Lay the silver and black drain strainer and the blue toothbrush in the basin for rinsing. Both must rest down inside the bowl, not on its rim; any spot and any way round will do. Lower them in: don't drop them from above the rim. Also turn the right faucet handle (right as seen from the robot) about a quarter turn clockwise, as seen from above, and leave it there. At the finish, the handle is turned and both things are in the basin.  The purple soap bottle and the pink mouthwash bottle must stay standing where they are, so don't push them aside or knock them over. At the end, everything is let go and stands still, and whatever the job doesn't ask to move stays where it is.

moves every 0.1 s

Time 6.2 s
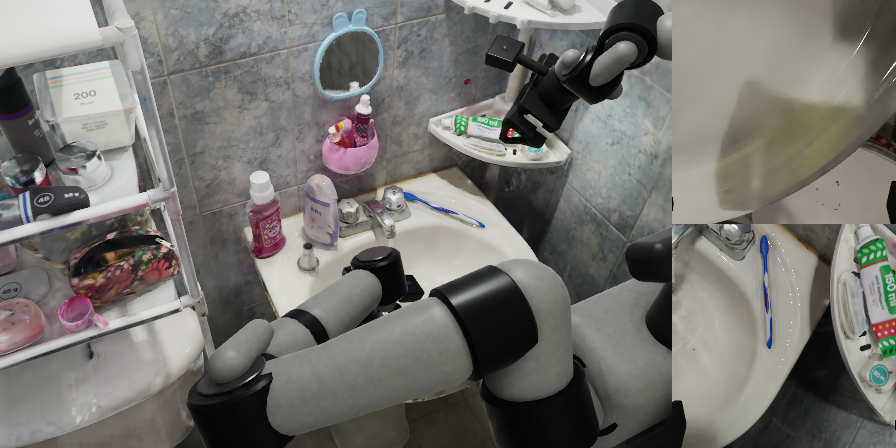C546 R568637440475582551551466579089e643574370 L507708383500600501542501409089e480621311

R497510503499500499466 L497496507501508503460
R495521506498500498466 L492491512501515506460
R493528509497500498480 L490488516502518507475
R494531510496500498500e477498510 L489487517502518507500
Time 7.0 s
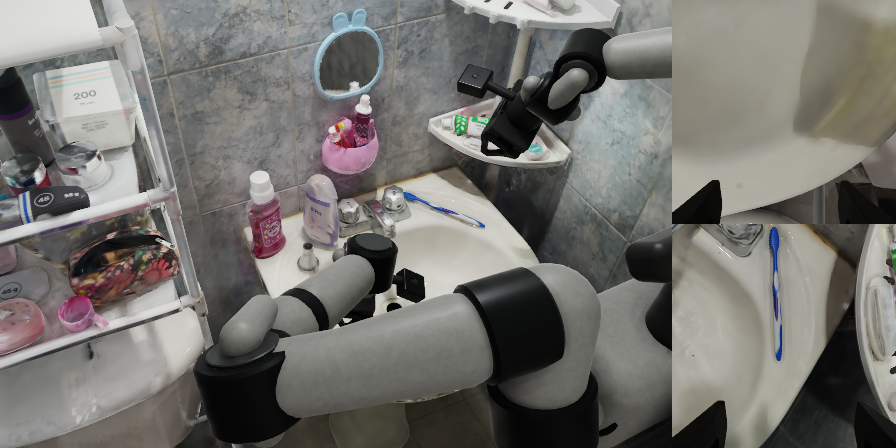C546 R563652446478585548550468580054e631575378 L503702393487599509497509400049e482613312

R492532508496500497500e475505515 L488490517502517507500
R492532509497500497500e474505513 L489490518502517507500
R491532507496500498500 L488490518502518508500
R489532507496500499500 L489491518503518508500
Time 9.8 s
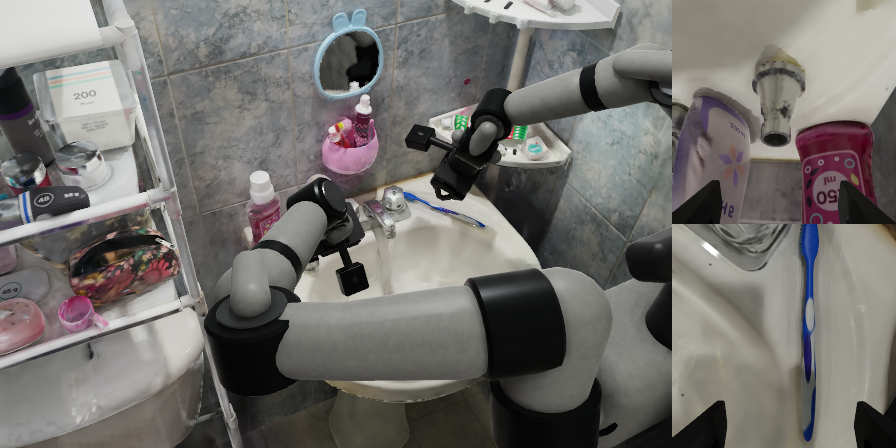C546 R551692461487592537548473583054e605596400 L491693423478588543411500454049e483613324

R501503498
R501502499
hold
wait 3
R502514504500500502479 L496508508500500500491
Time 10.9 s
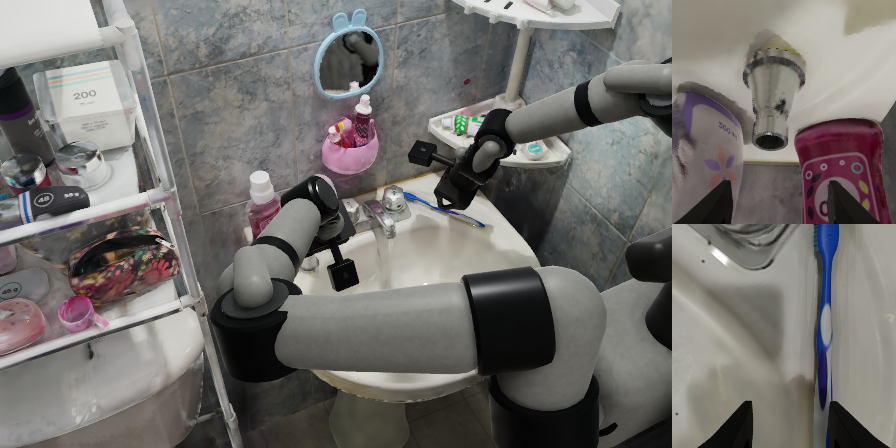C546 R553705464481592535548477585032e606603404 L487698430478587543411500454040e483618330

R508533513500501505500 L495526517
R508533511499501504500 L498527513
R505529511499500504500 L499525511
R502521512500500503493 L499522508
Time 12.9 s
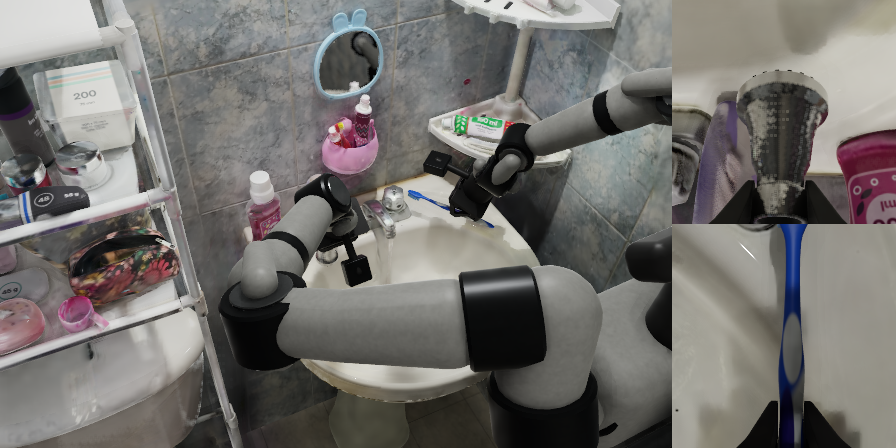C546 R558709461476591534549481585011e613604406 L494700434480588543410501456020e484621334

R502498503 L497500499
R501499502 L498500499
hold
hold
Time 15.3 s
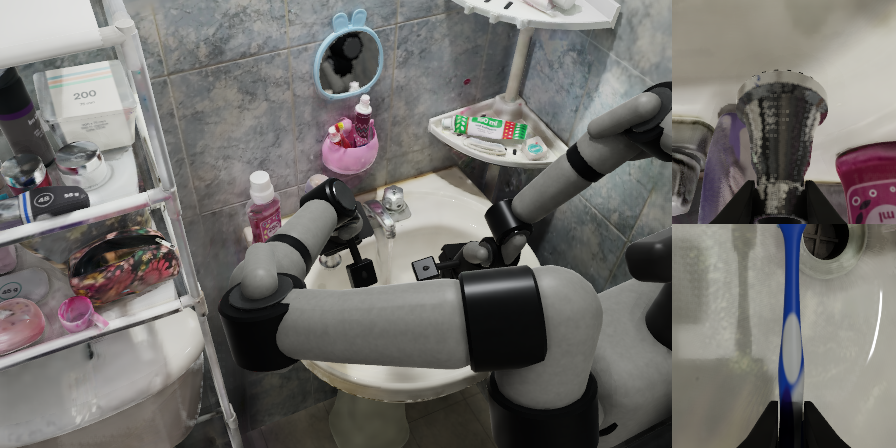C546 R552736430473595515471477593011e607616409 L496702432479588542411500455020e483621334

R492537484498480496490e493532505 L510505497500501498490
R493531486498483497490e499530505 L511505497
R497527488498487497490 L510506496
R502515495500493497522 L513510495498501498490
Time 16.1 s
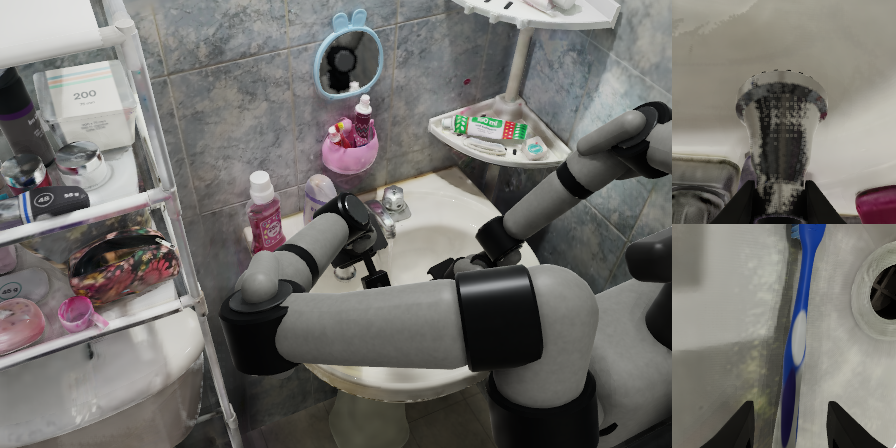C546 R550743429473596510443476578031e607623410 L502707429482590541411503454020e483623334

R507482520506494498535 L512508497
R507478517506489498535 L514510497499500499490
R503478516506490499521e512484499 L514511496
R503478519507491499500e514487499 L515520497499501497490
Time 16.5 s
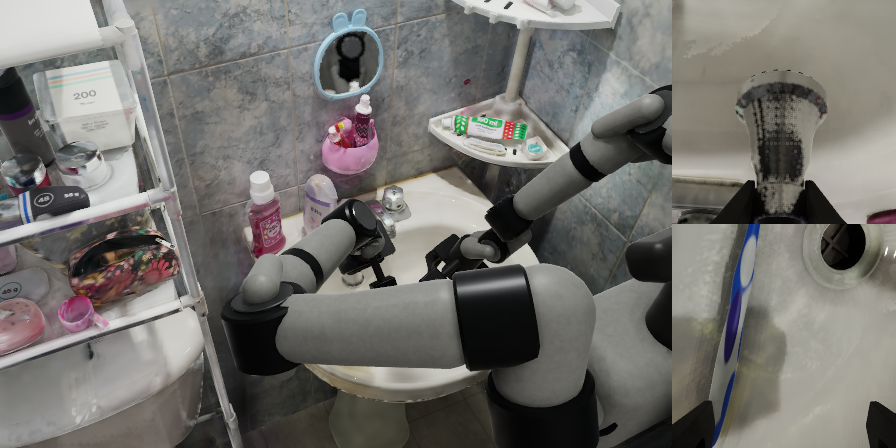C546 R552735436473595516433470568065e609616409 L506710428483590540411503454020e484626335

R505481515506491499500 L518529498499501496490
R506479517506490498500 L521537496498502496490
R503477519507490498500 L516538499498501496490
R500476519507490499500e509487497 L511536504498501496490
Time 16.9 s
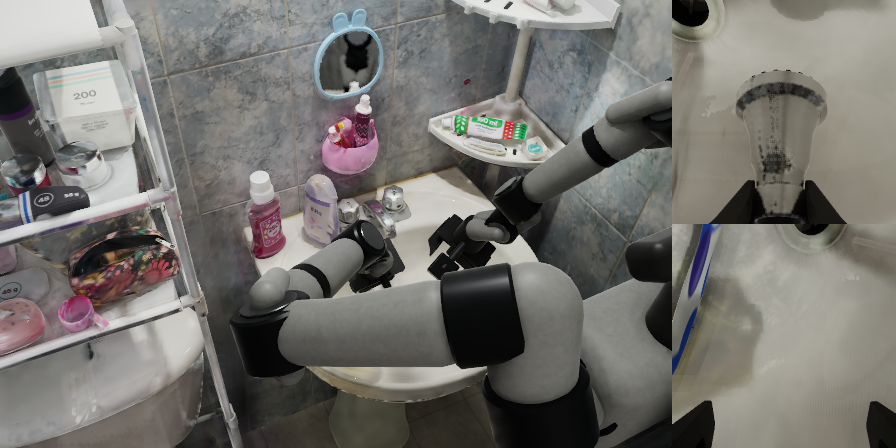C546 R553727442472594520425465557065e611611408 L512722427487592537411506454020e484632338

R498476518506490499500e511489497 L509537504498501496490
R496478517506491499500 L510537504498502496490
R493479515506491499500 L510537504499502496490
R495487509503494499500 L509523502499501497490
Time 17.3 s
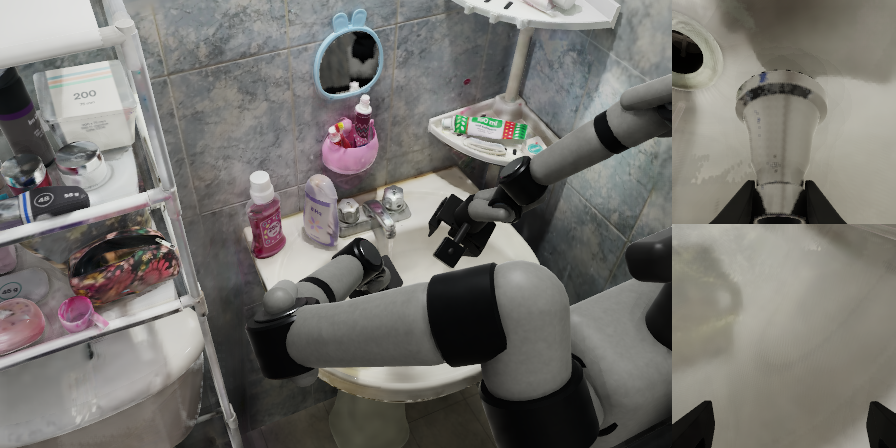C546 R552718449470592524418462543065e614606407 L513738428491593535412509454020e487642343

R495487511504494499500 L509517501
R492485512505492499500e505497500 L506516503500501498490
R488480515506491499500e504496499 L504510504500501498526
R486480515506492499500 L504507499499501499526
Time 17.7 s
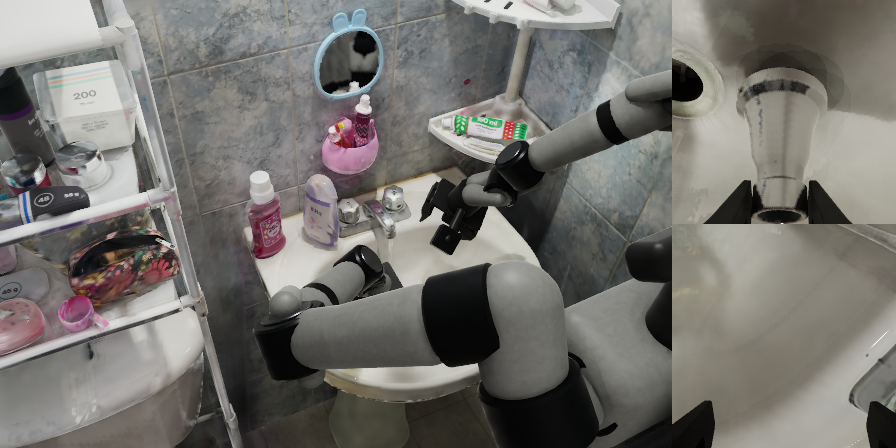C546 R548711453467590527414459531065e615604406 L515742429493594534412510454032e489645344

R489483515506492498500 L505488496498502498526
R486482514506491499500 L504474492495502497508
R484484510505491499500 L503464490494502497500
R483485510505492499500 L497462491494501498500
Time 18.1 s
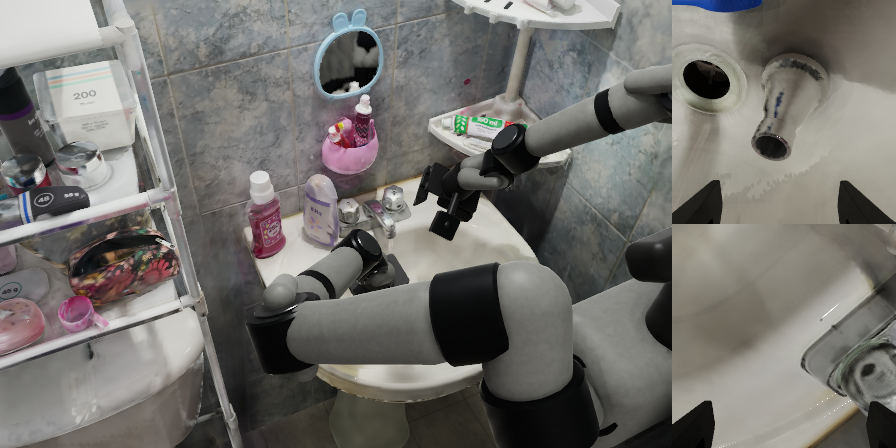C546 R545705458465589530411459520065e613603405 L517735426497596528412511455048e487640343

R486488507504494499500 L498471491495501497500
R486489507504494499500 L498472489495501497500
R486489507504494499500 L498473485494501497500
R486488507504494499500 L497473487495502498500
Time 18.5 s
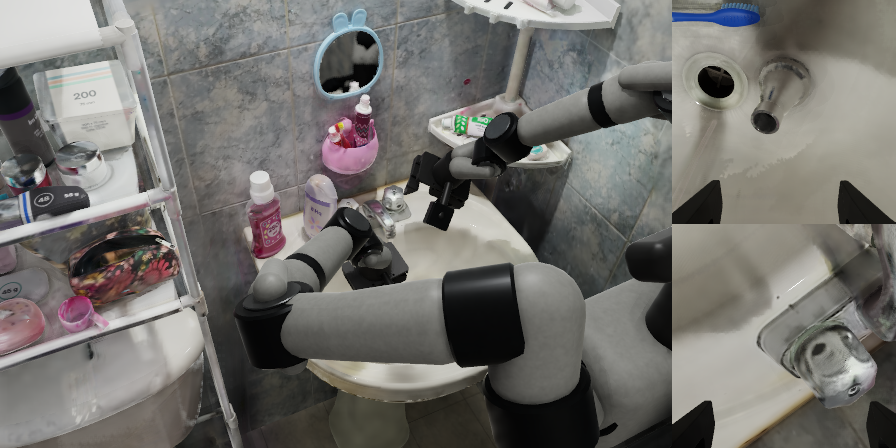C546 R539700462463587532410458509065e610602405 L516722420502598519412511454048e485631340

R491493503503496499500 L497484494
R493495503502497499500 L498488494498501499500
R492495504502497499500 L500488491498501498500
R492494504503497499500 L499487492498501499500
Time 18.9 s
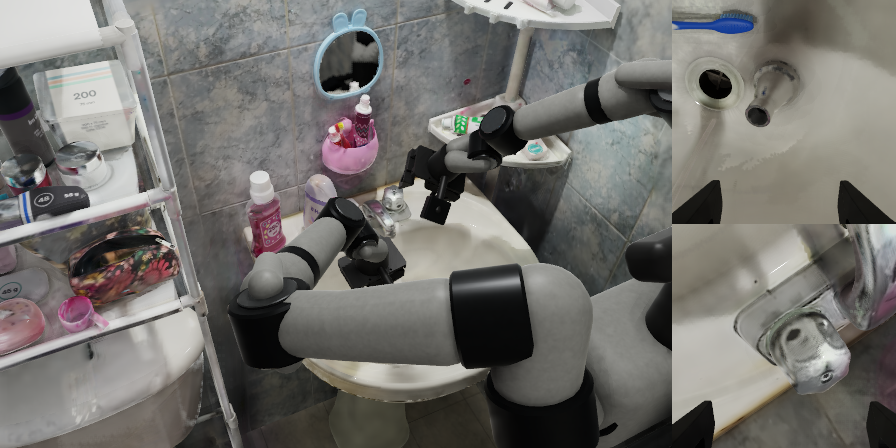C546 R537698464462586533409458505065e609602404 L515717417504599516412511454048e484627338

R493496502502497499500 L499489494498501499500
R494497501501497499500 L500492494
R495497502 L500493495499501499500
R495498501501498500500 L500494496
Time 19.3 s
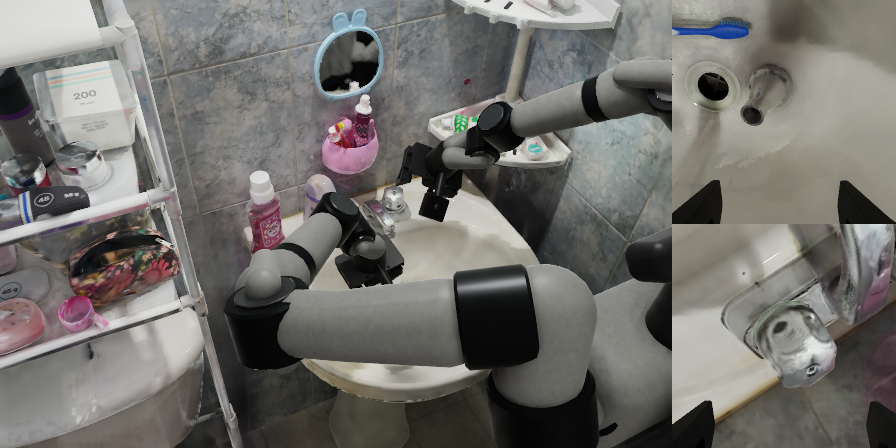C546 R535696465462586533409459502065e608601404 L514714415505599514412511454048e484625336

R495498501 L501494497498501499500
R495498501501499499500 L501495497
R495498500501498499500 L501495498
R495499499 L500495498
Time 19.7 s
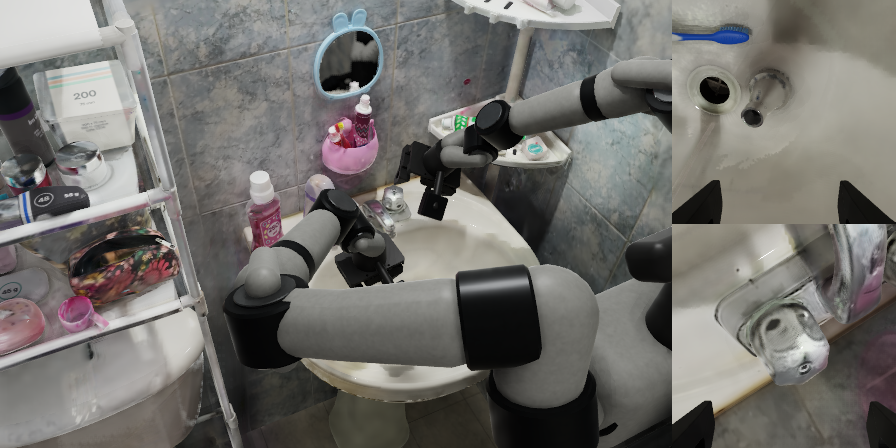C546 R535696465461586533409459500065e607601404 L514712414506599512412511454048e484624336

R497499501 L500497498
R497499500 L502498499
R497500499 L502500499
R497500499 L502500499
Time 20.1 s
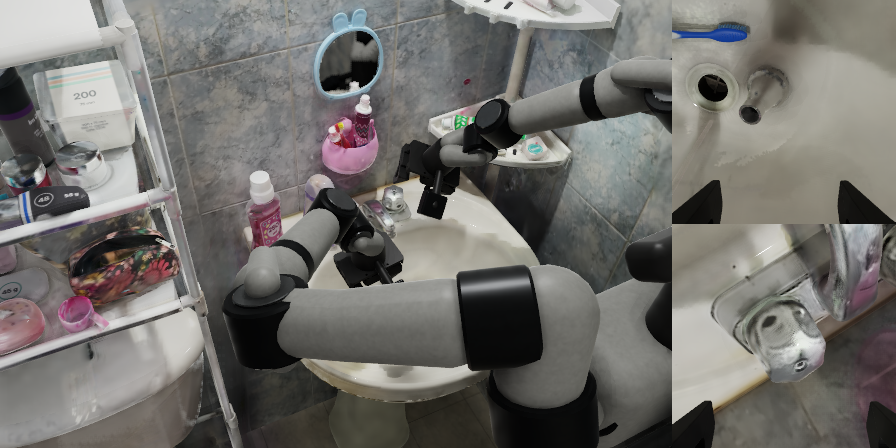C546 R534695465461586534409459499065e607601404 L514711414505599513412511454048e484623336

L502500499
L502500499
hold
hold
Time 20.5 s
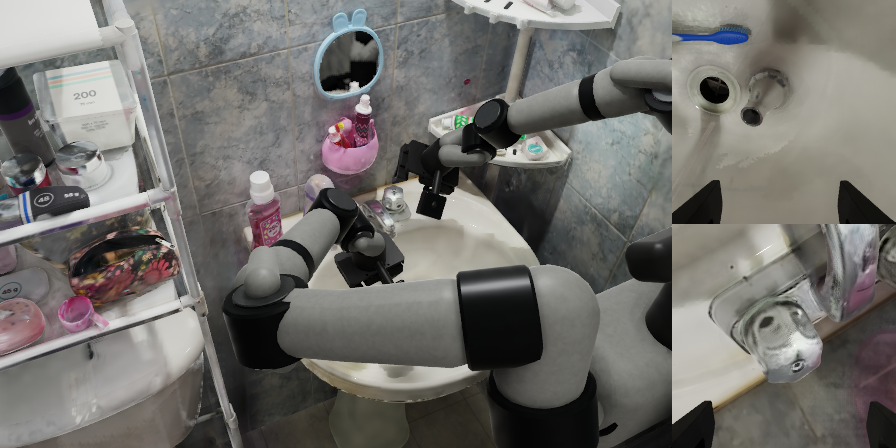C546 R534695465461586534409459499065e606602404 L514711414506599512412511455048e484623336

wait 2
R496513506
R491526513
R489535510
R488536506
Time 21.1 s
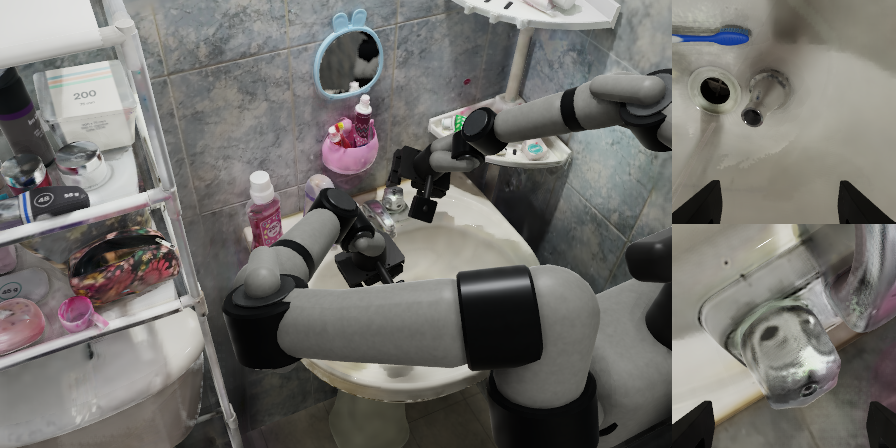C546 R532703471462586535408460499065e603609407 L515711414506599512412511455048e484623336

R489526505
R491520503
R494511500500500501495
R497504499500500501495
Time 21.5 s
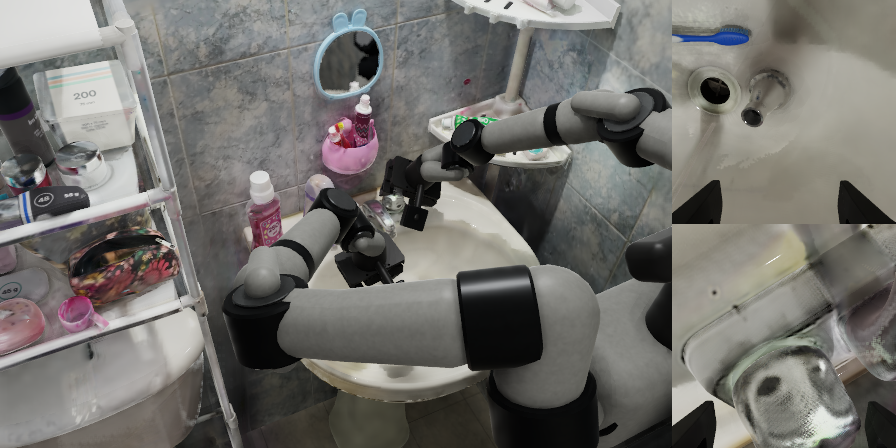C546 R529711473463586534408460499062e598617408 L515711414506599512412511455048e484623336

R499500499500500501494
R499500500501500501494
R499500500501500501494
R500500500500500501494
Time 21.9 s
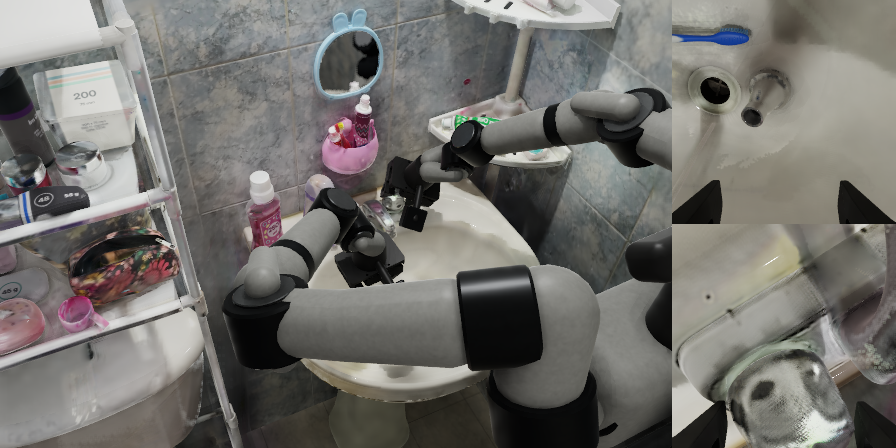C546 R528711472462586534408460499053e598617408 L515711414506599512412511455048e484623336

R500500501500500501494
R501500501500500500494
R500500500500500500494
R501500500500500500494
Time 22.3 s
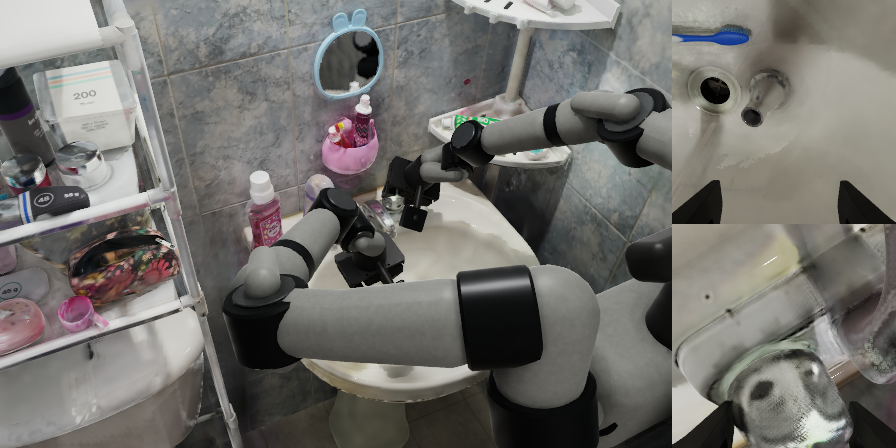C546 R528711472462586534409459499048e598617408 L515711414506599512412511455048e484623336

R501500500500500500495
R500500500500500500495
R499500499498504500507
R500500500496508500500
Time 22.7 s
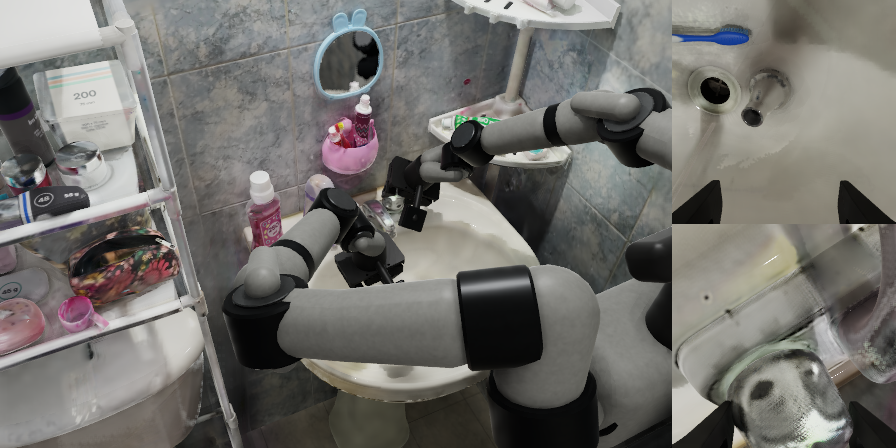C546 R528711472462586534409459502048e598617408 L515711414506599512412511455048e484623336

R500500500494514501500
R500500500493517501500
R499500499492519502500
R499500499492519503500
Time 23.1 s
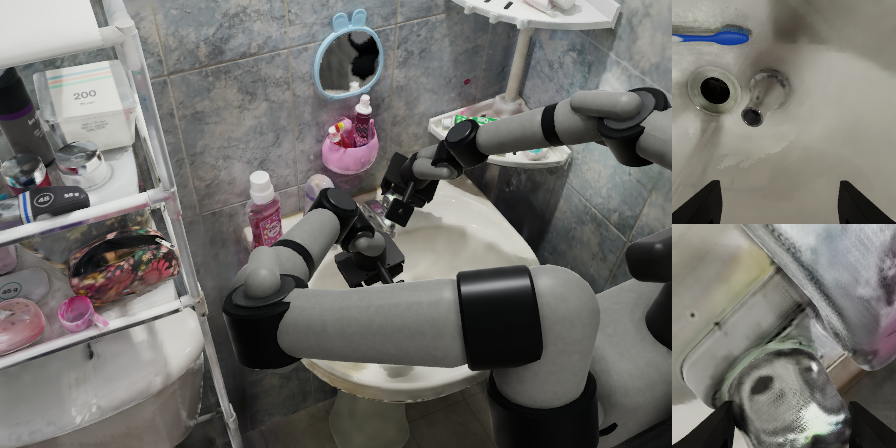C546 R528710472469589533413460528047e598617408 L515711414506599512412511455048e484623336

R499501499493518504500
R499501499493518504500
R499501499493518504500
R499501499493518505500
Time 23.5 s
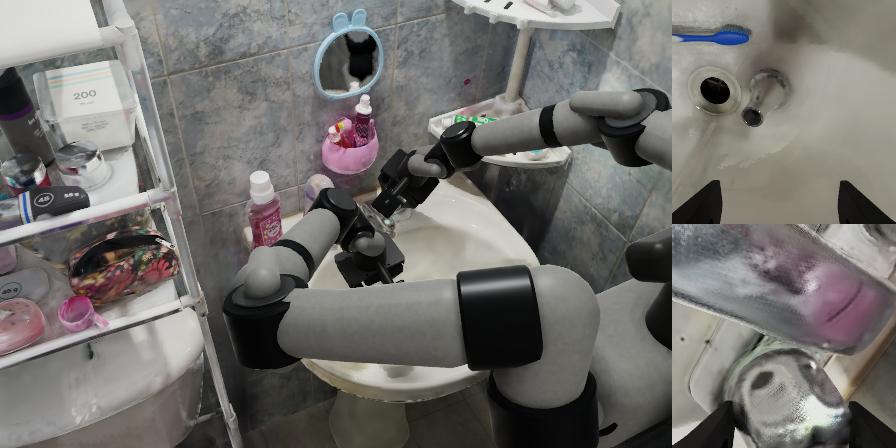C546 R528710472473591532425459553047e599617409 L515711414506599512412511455048e484623336

R499501499493518506500
R499501499494518506500
R500501499495519506500
R500501499495519507500
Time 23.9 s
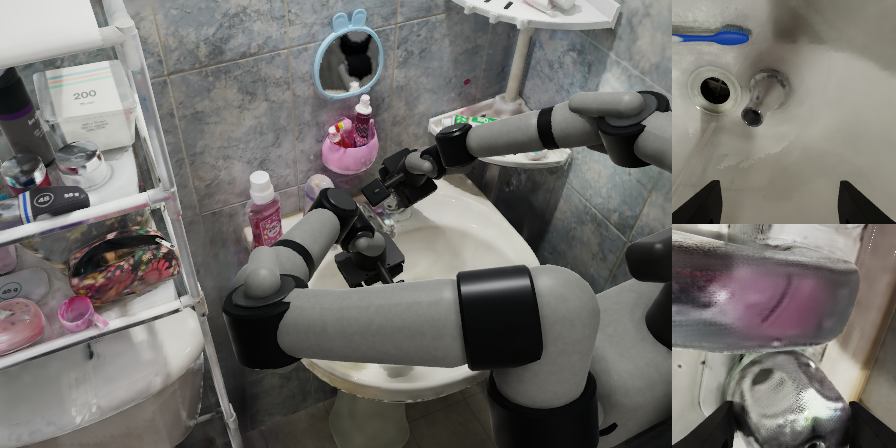C546 R528710472474591532443459571047e599618409 L515711414506599512412511455048e484623336

R499502499495518507500
R498502498496517507500
R499502499497518507500
R499502499497518508500
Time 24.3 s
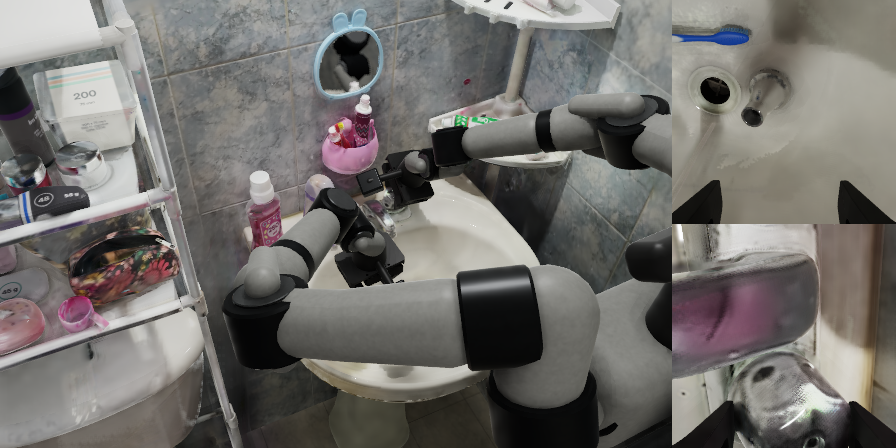C546 R528710472473590534471459586047e599621410 L515711414506599512412511455048e484623336

R499502499498517508500
R499502499499517508500
R499502499499515507500
R499502499499512506500
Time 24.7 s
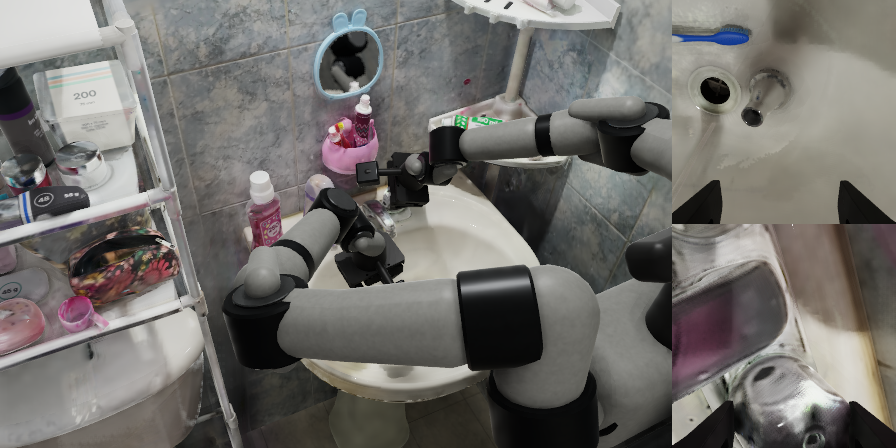C546 R527710472472588539496459591047e600623411 L515711414506599512412511455048e484623336

R499502499500508504500
R500502499500505502500e498501499
R500502499500503501515e498499499
R500501499500501500515
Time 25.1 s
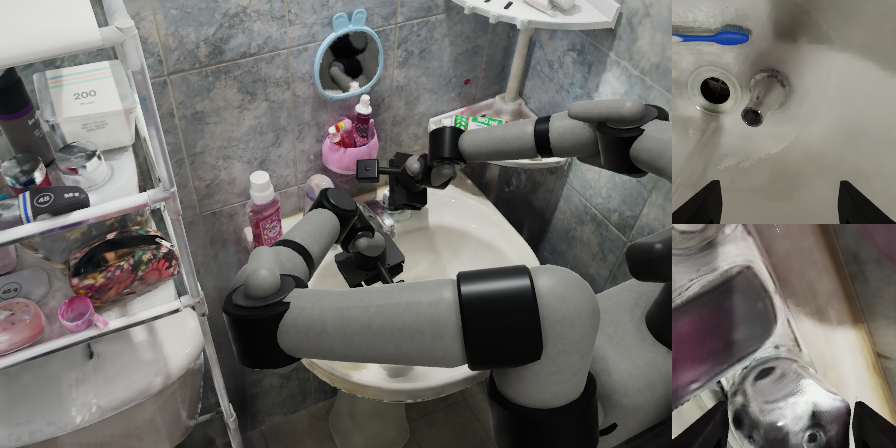C546 R527710472472587541504458591056e600624412 L515711414506599512412511455048e484623336

R500501499500500500509
hold
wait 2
R501491499500496500500
R502481499500492500500
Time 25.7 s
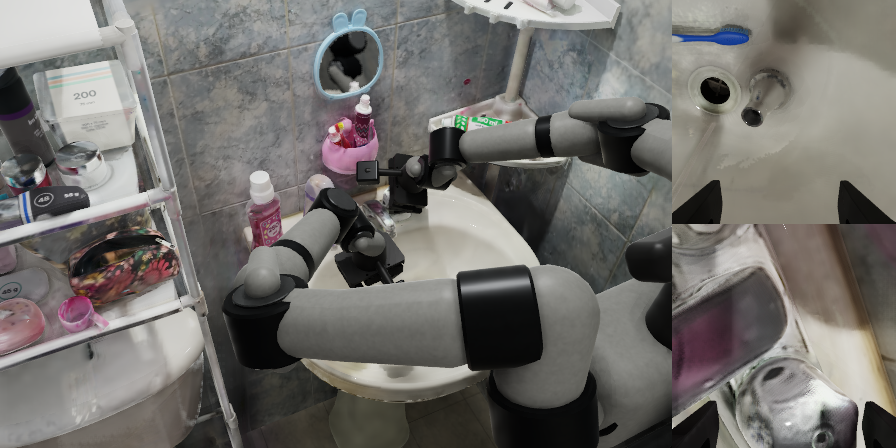C546 R527709471470587539500459591061e602622411 L515711414506599512412511455048e484623336

R507469498500490501500
R514463498501491500500
R517462491501494499500
R515461485501496500500
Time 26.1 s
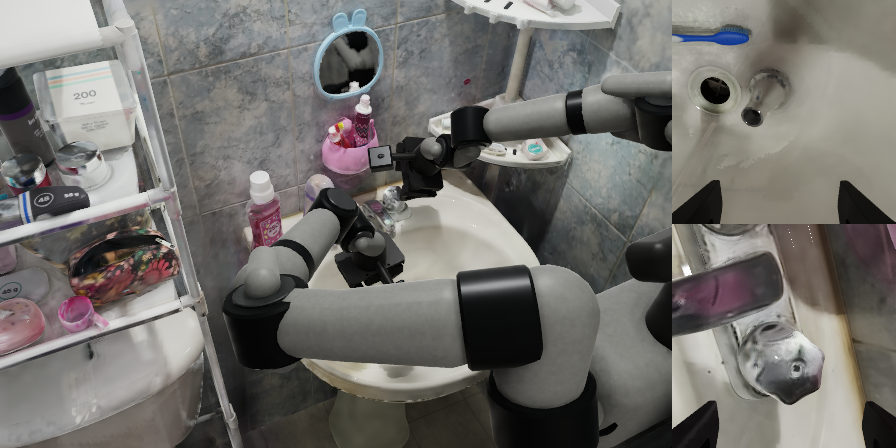C546 R530697468466587536490459591061e609613410 L515711414506599512412511455048e484623336

R509475490
R507491500
R506501502
R504502501
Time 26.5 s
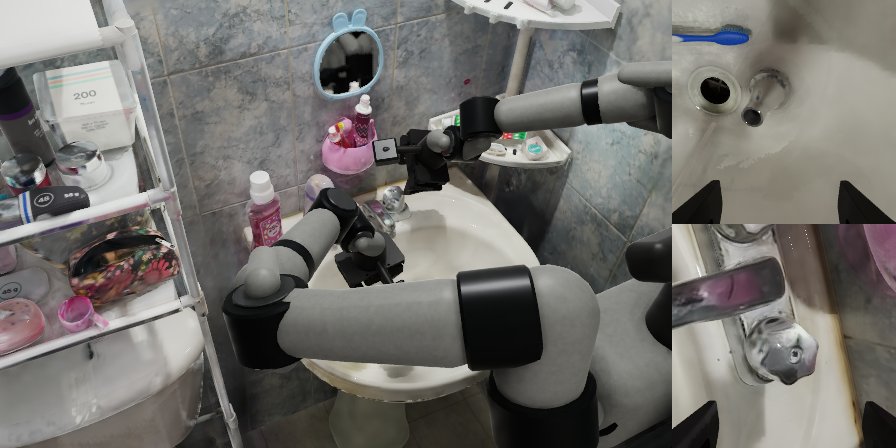C546 R531691465464586536488458590061e613607409 L515711414506599512412511455048e484623336

R504502501
R504502501
R503501501
R502501500
hold
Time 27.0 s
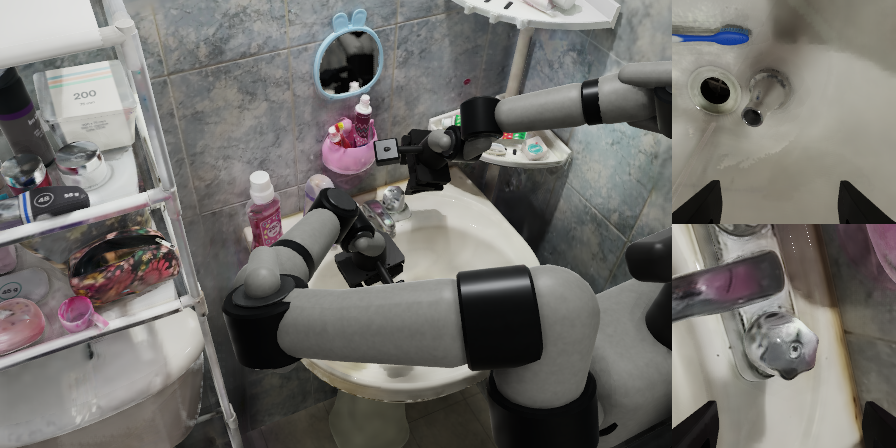C546 R532691465465586536489458590061e613607409 L515711414506599512412511455048e484623336

hold
hold
hold
hold
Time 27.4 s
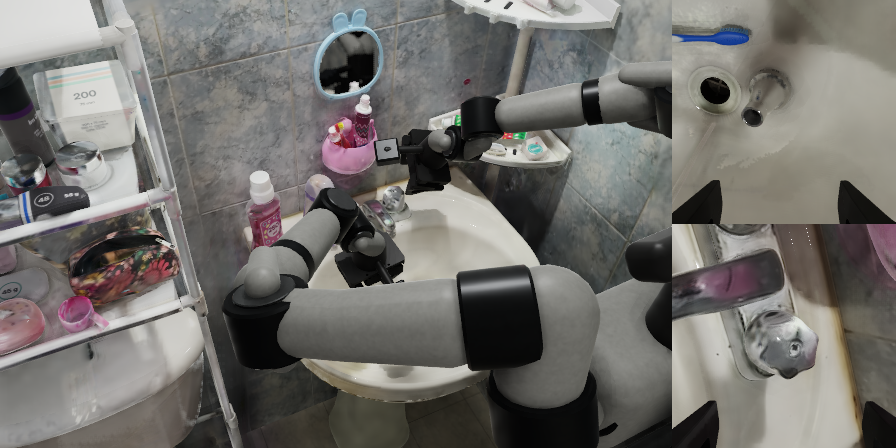C546 R532691465465586536489458590061e613607409 L515711414506599512412511455048e484623336

hold
hold
hold
hold
